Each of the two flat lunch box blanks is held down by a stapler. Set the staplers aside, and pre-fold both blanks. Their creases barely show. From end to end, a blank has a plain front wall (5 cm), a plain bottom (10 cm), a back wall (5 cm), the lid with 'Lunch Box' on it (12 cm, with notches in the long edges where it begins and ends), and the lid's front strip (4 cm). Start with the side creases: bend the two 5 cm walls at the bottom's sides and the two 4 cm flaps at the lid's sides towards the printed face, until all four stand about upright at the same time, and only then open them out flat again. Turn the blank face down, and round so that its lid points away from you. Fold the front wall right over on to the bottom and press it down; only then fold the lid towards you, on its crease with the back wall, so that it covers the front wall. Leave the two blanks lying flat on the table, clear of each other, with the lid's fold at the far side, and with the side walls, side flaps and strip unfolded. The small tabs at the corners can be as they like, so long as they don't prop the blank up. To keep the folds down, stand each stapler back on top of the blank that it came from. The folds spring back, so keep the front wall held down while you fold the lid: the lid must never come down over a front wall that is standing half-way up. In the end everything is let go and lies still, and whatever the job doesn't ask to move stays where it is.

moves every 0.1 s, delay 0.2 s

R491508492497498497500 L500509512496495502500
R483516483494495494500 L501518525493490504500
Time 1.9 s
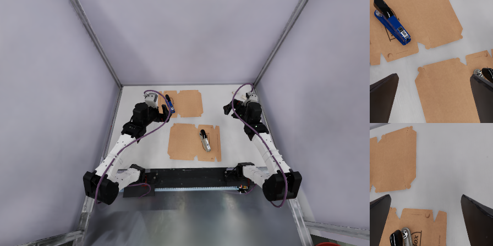C561 R570682378485538591593536501092 L469677368544539581589471465091

R481518481493495493500 L501519528492488504500
R480520477492495491500 L502517532492486504500
R482520476492496489500 L500515533492484505500
R486518479493497490500 L500504531496486503500
R485521477492497489500 L500510534494484504500
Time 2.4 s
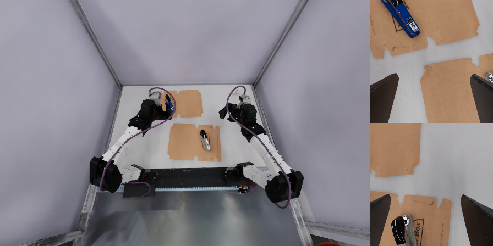C561 R563687373480545587595532505092 L470687376534551579594473478091

R487522476492497488500 L498517533492483505500
R488519479493498489500 L499513530493485505500
R487521477492497489495 L499516531492484505500
R487523477492498488495 L498519530491483506500
R488521480493498489500 L499514527492485505500
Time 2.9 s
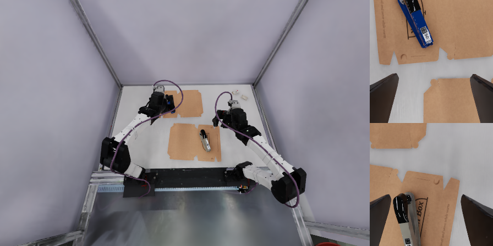C561 R553694364477556580597523512091 L471694389516560578597478497091

R486524479491498489500 L499518529491485505495
R487525478491499489500 L497522528489484506495
R489522481492500490500 L497516525491485506500
R487520480493499490500 L497520525490484506500
R489517482494500490500 L495522519489484507500
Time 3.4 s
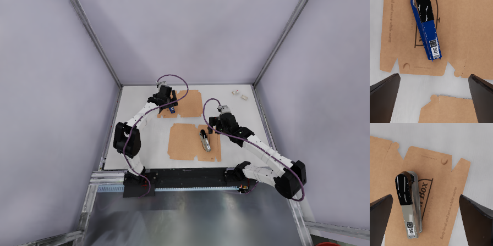C561 R546701356477565572597514518087 L471700400501569573598483514087

R488515483494500491500 L496518520490485506500
R493509489496501493500 L496515511492489506500
R495503494498502495500 L494514505492490506500
R494499496500502496500 L494510503493491505500
R492498496500501496500 L496507508495492505500
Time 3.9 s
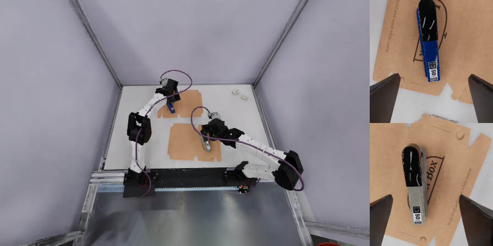C561 R540711347481576562597505524087 L472709412486576564594491532087

R492497497500501497500 L496509506495493505500
R494495499501502497500 L494510503494494505500
R494494501501502498500 L494509501494494505500
R494494501501502498500 L494507501495494504500
R494495501501502498500 L494507501496494505500
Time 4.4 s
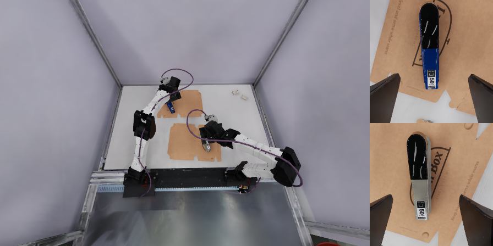C561 R537714344483579558596502526087 L472711416480578559592495538087

R494495500501502498500 L494507501496494505500
R496493501502502498500 L493505499496496504500
R497491503503502499500 L493504497497497504500
R499490505504503499500 L493503494497498504500
R499490506504503499500 L494500496498498503500
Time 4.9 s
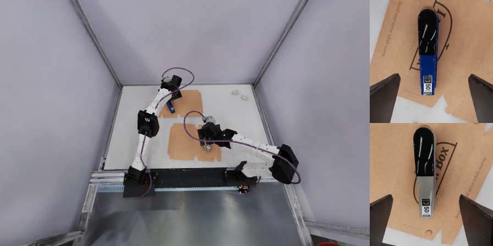C561 R535716342484581556596500527087 L473713419476579556591497542087

R499490506504503499500 L494500497499498503500
R499490506503502499500 L494500498499498503500
R499491505503502500500 L495501498499498503500
R500495503 L496501498
L498501499
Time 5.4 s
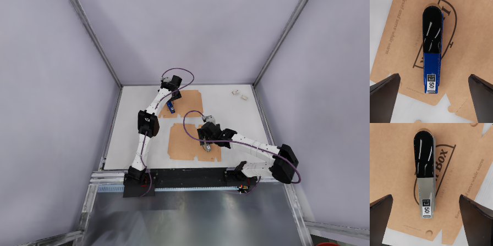C561 R535714343485580558597500526087 L472713418474580554590500543087

hold
hold
hold
hold
hold
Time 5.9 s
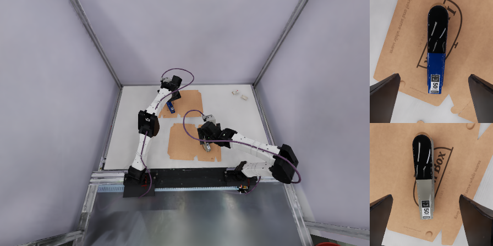C561 R535714343486579559597499525087 L471714417472580553589502545087

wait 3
R498515499500499500491 L501515503500501499492
R497530499500498500491 L501529505500502499492
R496536499500498500493 L501535506500502499494
R497541498499498499493 L501536507501502499493
R494534500501498501494 L504527511503503498493
R492529502502498503495 L504526511503503498495
R493526501502498503500 L503524509502503498500
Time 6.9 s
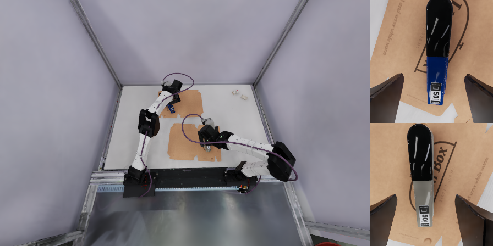C561 R536722342488581557597497525076 L470723417471581551589504545077

R494521502502498503500 L503523507501503499500
R495518501502498502500 L502520505501503499500
R496516501501498502500 L502518503500503499500
R497515500 L501516501500503499500
R499515499500498501494 L501515501500503499494
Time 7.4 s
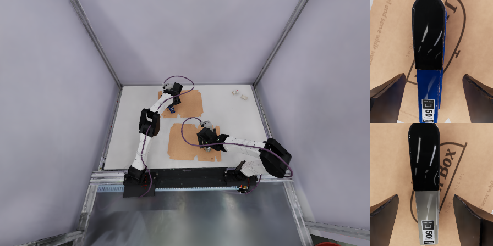C561 R534731343486580558597498526072 L472731419472580554590502544073

R500515498500498501494 L501515501500502499494
R501516498 L501515501500502499495
R501514498 L501512501
R501511498 L500511500
R501508498 L500509499
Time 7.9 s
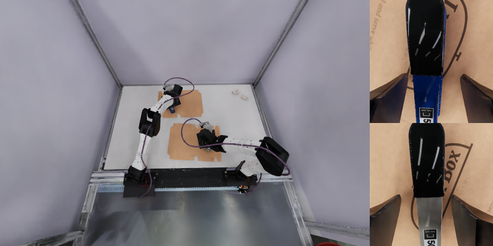C561 R534734343485579559597499526066 L472734420473579554590501543067

R501507498 L500508499
R502508497 L500508499
R503508496 L500508498
R503507496 L500506499
R502505497 L500505498
